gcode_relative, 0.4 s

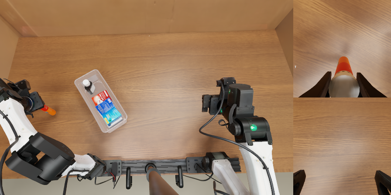R 253 -248 234, 63 0 -77, 0 -100 0, 94. L 274 499 162, 30 14 -94, 44 -90 1, 33. Camera 23 29 900, 34 -1 -94, -3 -100 -1

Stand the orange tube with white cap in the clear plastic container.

T1 G91 G1 X0.0 Y0.0 Z0.0 A0.0 B0.0 C0.0 S95.0
T2 G91 G1 X29.9 Y-64.5 Z74.7 A0.5 B-0.4 C-17.0 S27.6
